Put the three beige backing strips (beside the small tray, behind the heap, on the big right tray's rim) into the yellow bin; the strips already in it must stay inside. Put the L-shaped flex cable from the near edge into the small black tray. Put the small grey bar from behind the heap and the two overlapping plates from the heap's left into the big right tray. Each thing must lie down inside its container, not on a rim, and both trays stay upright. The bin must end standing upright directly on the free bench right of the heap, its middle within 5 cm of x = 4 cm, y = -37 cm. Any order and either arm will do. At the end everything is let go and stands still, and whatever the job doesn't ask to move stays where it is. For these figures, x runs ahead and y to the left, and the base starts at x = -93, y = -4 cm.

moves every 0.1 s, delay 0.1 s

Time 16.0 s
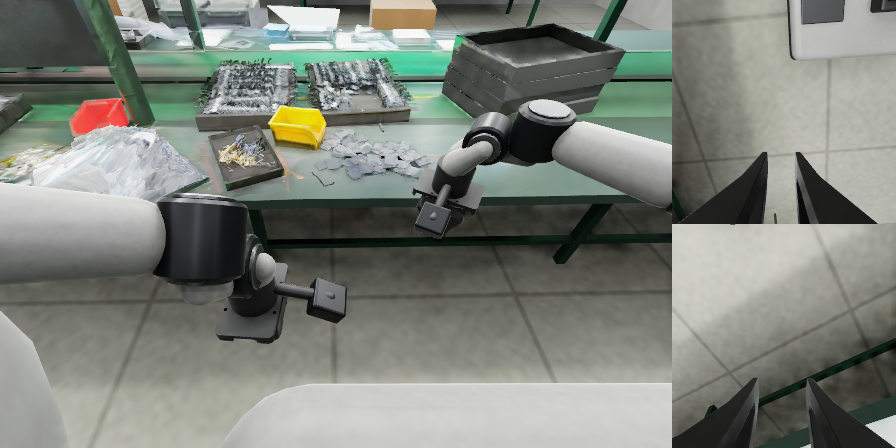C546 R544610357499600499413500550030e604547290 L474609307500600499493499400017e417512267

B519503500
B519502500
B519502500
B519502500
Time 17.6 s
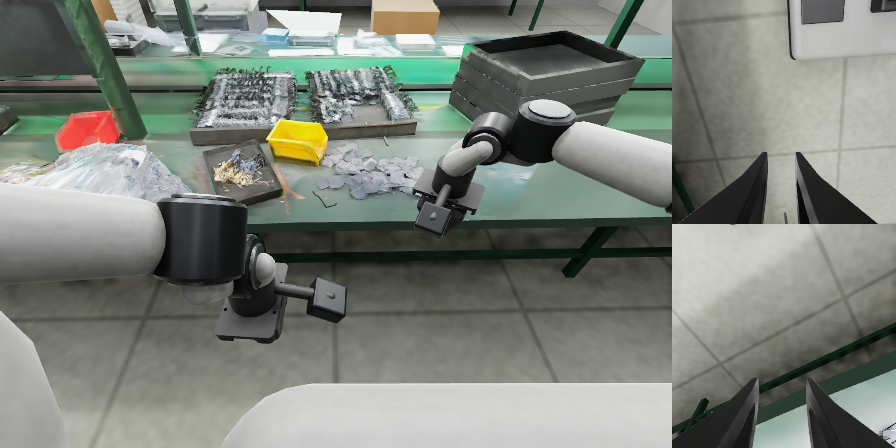C545 R545610355499600499413500549030e605547288 L475610304500600499493499400017e418513264

B519502500
B519502500
B519502500
B519502500
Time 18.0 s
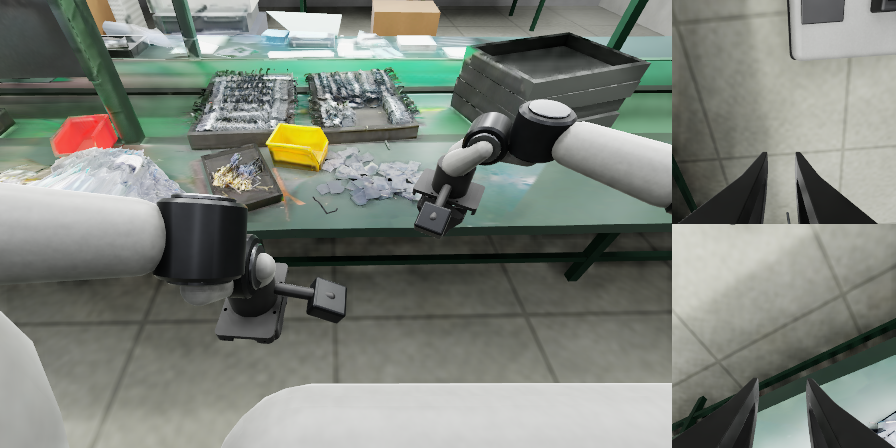C546 R545614358499600499413500549030e605550291 L475613307500600499493499400017e418516267

B519503500
B519503500
B519503500
B519502500
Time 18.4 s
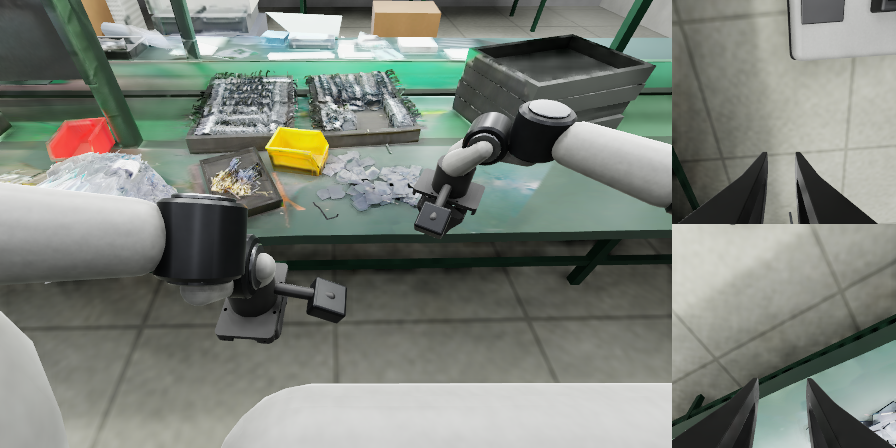C546 R545612355499600499413500549030e606549288 L475612304500600499494499400017e418515264

B519502500
B519502500
B519502500
B519503500
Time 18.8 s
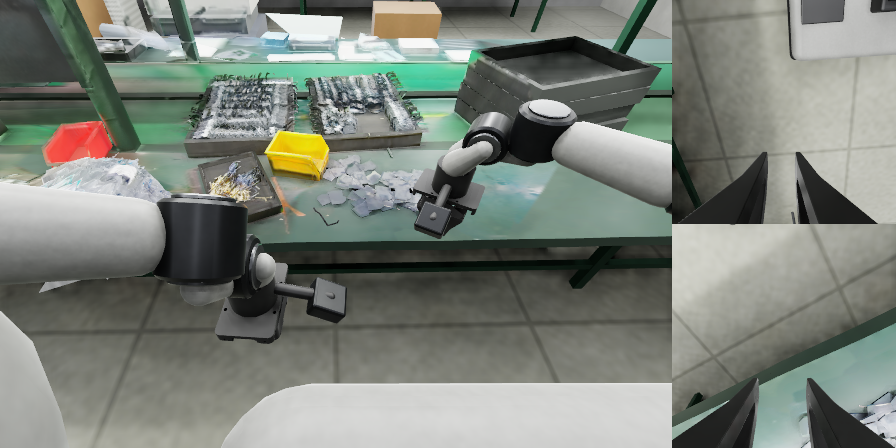C546 R547610348499600499413500549030e607547281 L477610297500600499493499400017e420513257

B520503500
B520503500
B520502500
B519502500
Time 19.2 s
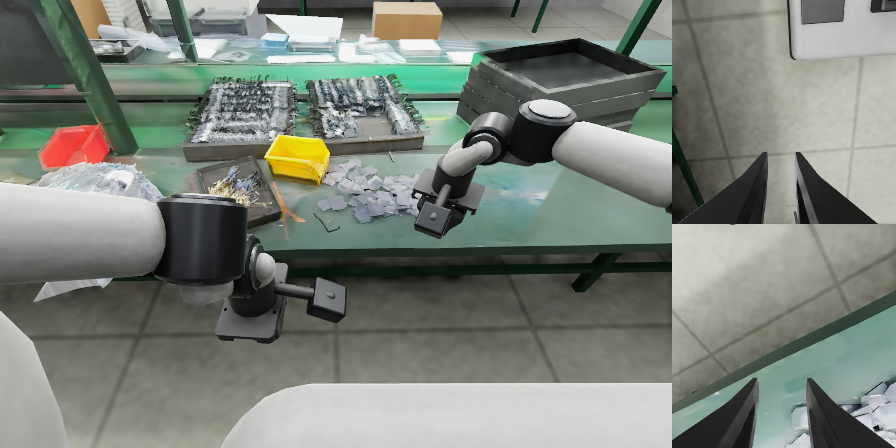C546 R544612354499600499413500549030e604549287 L474612303500600499493499400017e417515263

B519502500
B519502500
B519503500
B519503500
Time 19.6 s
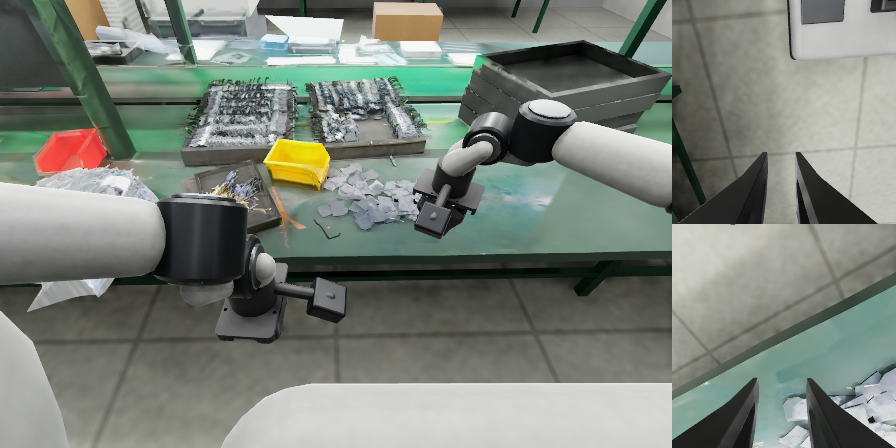C546 R542608352499600499413500550030e601545285 L471608302500600499492499400017e413511263

B519503500
B519502500
B519502500
B519502500
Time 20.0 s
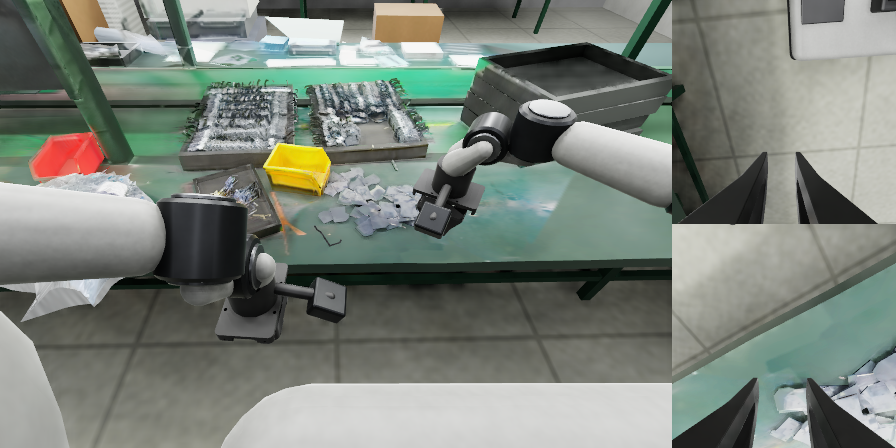C546 R545613355499600499413500549030e605549288 L475612304500600499493499400017e418515264

B519502500
B519503500
B519503500
B520503500
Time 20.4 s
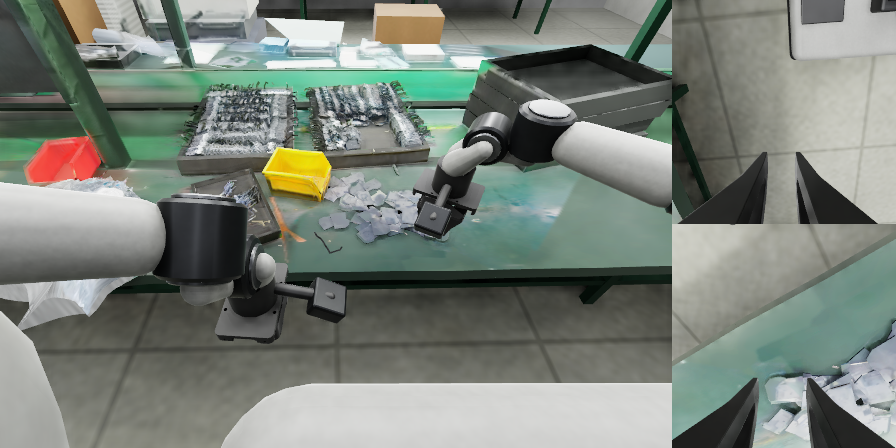C546 R547607350499600499414500551030e606544282 L476606301500600499492499400017e418509261

B520502500
B520502500
B519502500
B519502500
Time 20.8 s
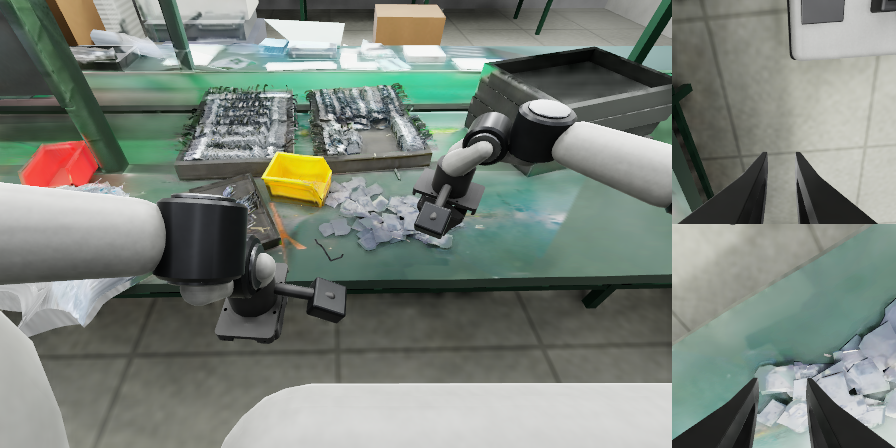C546 R545614354499600499413500549030e606550287 L475613303500600499494499400017e419516263

B519503500
B519503500
B519503500
B519502500
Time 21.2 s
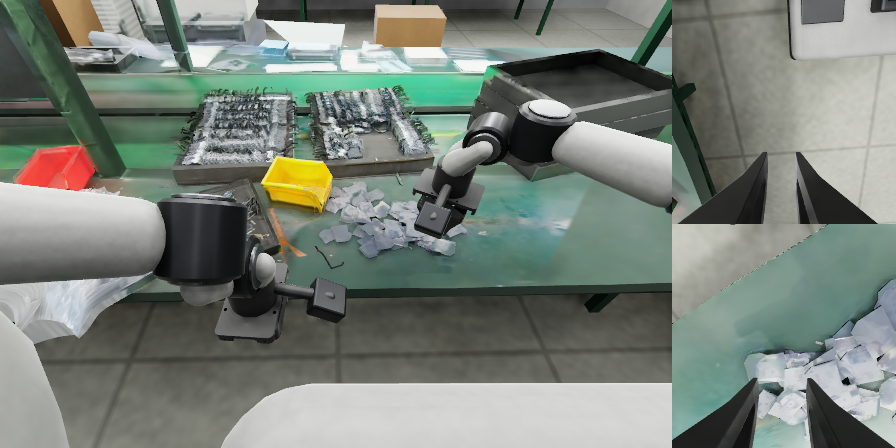C546 R547611354499600499413500549030e607548287 L476611303500600499493499400017e419514263

B519502500
B519502500
B519502500
B519503500
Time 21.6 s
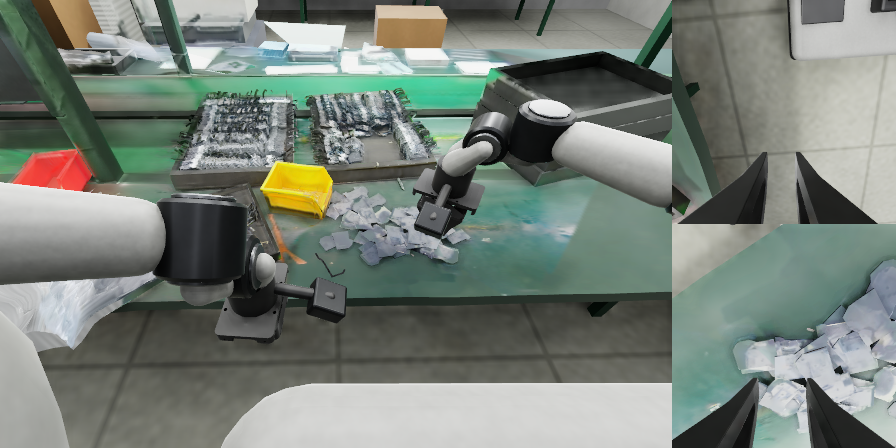C545 R546612357499600499413500549030e607549290 L476612305500600499494499400017e420515265

B519503500
B519503500
B520502500
B520502500
